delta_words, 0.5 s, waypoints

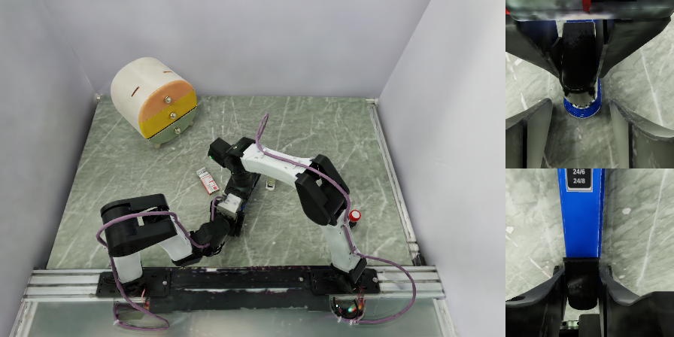R -10 906 438, 7 99 11, 91 -2 -42, 28. L -26 929 406, 41 31 86, 90 1 -44, 56. Camera 948, 3 85 52, 100 -4 0

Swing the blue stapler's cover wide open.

R left 1 up 1 away 2 tipaway 1 close 7 L right 8 down 2 away 12 tipaway 1 open 1
